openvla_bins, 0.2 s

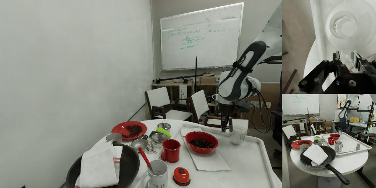R 487 205 757, 7 96 26, -64 24 -73, 28. Camera 497, -7 -97 -24

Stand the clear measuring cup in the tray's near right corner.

128 128 128 128 128 128 0
